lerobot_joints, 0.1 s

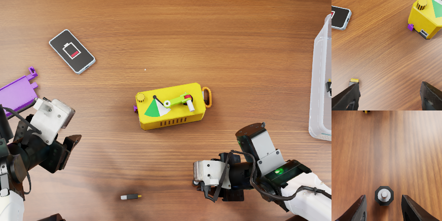R joints 27 68 15 -12 -39 -56, 131 -63 37, 1 71 -70, 100 1 2, 33. L joints 17 49 37 -49 30 43, 223 233 152, 55 -35 -76, -54 -84 0, 58. Camera 19 35 906, 31 -2 -95, -1 -100 1
{"right_j1.pos": 27.0, "right_j2.pos": 68.1, "right_j3.pos": 14.9, "right_j4.pos": -11.9, "right_j5.pos": -38.9, "right_j6.pos": -56.2, "right_grip.pos": 35, "left_j1.pos": 17.4, "left_j2.pos": 49.0, "left_j3.pos": 37.0, "left_j4.pos": -49.3, "left_j5.pos": 29.8, "left_j6.pos": 43.0, "left_grip.pos": 61}

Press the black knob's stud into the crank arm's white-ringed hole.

{"right_j1.pos": 29.1, "right_j2.pos": 70.2, "right_j3.pos": 14.1, "right_j4.pos": -7.6, "right_j5.pos": -37.6, "right_j6.pos": -52.8, "right_grip.pos": 35, "left_j1.pos": 17.4, "left_j2.pos": 49.0, "left_j3.pos": 37.0, "left_j4.pos": -49.3, "left_j5.pos": 29.7, "left_j6.pos": 43.0, "left_grip.pos": 62}
